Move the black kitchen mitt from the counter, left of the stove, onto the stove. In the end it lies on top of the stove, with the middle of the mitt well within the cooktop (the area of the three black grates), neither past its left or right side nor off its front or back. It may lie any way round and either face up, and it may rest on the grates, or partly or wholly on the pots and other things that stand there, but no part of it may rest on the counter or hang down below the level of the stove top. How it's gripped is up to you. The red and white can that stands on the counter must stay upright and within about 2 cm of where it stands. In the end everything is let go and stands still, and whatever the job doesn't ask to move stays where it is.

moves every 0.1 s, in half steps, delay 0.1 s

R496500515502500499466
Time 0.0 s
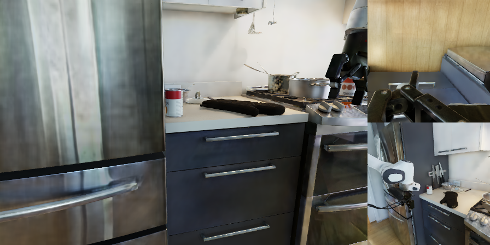C515 R601530394478597491409476466087e640419291

R490498529506502499466
R481496558510504497470
R473494582514504498480
R468494586513506496489
R464494595513506496500
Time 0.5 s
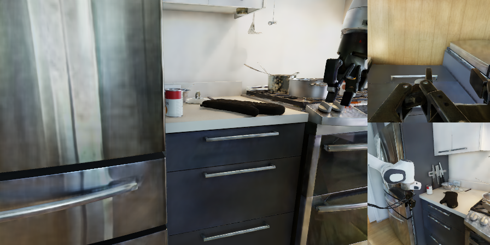C515 R600529400478598497409479466054e639419294

R462494601513508496500
R461494603514508498500
R458496607514508498500
R459498609514508498500
R458498607514508498500
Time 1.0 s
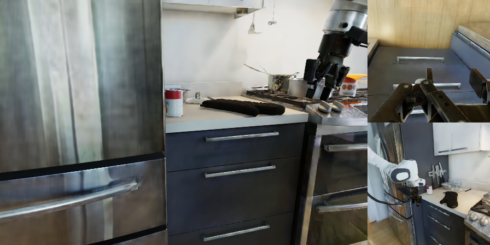C515 R595528416481598508407484466053e634417304

R459500609514510498500
R457502609516510497500
R459502609516508497500
R459506609516508497500
R460508610514508498500
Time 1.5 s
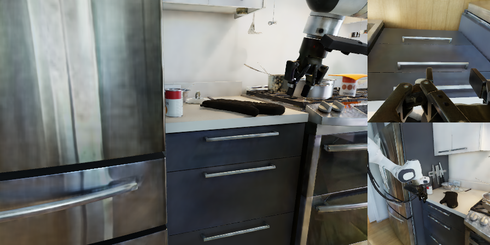C515 R590528431483597518406489469053e628417315

R463508607514508498500
R464510609514506498500
R462512609513506496500
R465514603512506497500
R465516606512506497500
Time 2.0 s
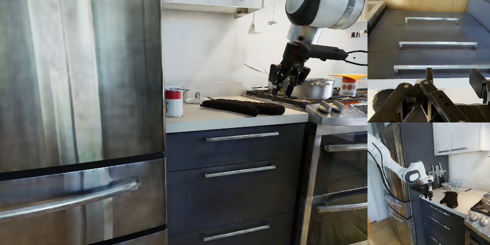C515 R584530449485595528404493471053e620419328

R465518608512506497500
R467518602512506497500
R468518595512504497500
R472516585509504496500
R476512574509504496500
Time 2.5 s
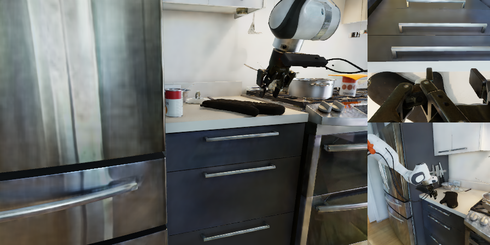C515 R579534464487593534404496473053e614424340

R479508563507504497500
R482504555507504497500
R487502546505502497500
R489500541505502497500
R490500538506502499500
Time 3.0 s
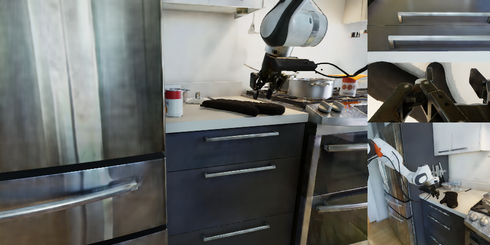C515 R576536472488592537403498474053e611428346

R491500537506502499500
R491502536506502499500
R490502534505502497500
R492500529
R493498523
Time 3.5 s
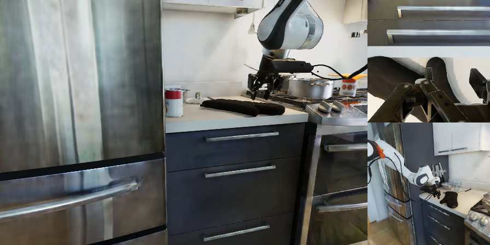C515 R575537475488592538403498474053e609429348

R496496520
R498494519
R497494517
R497494517
R498496514
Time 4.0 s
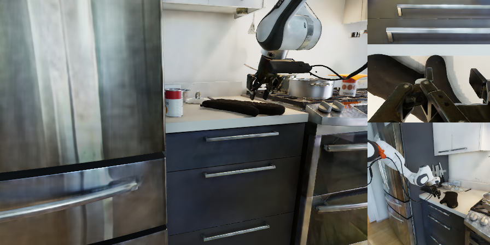C515 R574537476489591539403499475053e609430349

R499498512
R501500506
hold
hold
hold
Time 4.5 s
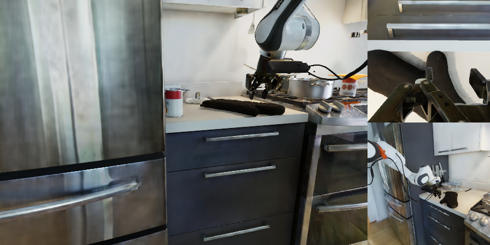C515 R574537478490591540403500475053e608431350

hold
R502506504
R503516507
R509534518
R511552528
R510562535
R508566539
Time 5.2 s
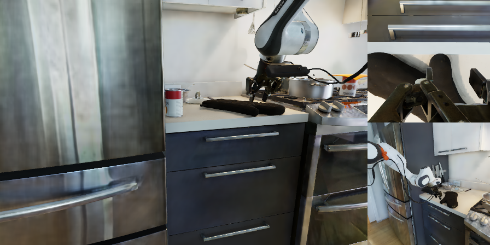C515 R575541480491591540403501476053e607433353

R500564536
R491558533
R488548530500498504500
R486538531500498504500
R487524528499498507492
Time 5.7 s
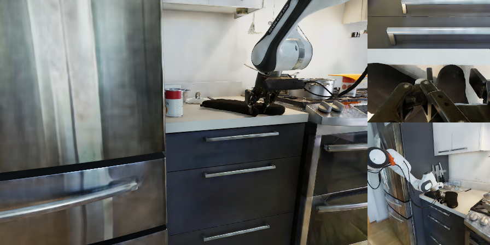C515 R576552485493591540403502477053e605439360

R489514528499498507492
R491506522499496507493
R493502517498496505500
R494500510498496505500
R494500505498496505500
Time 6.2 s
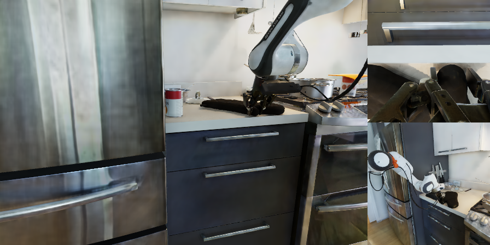C515 R575555489492591541403502477044e604442363

R495500503497496504500
R494500501497496504500
R494500501497496504460
R496502500497496504460
R497502499497496504460
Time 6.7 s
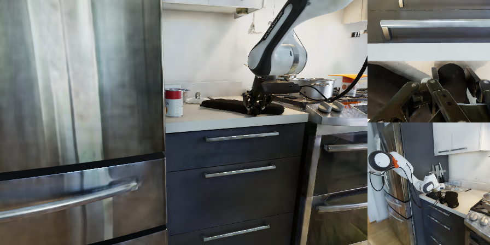C515 R575555490491591541403501477041e604443364

R498504496496498502467
R498504496498498501467
R497504495497500499467
R498504496
R498504496
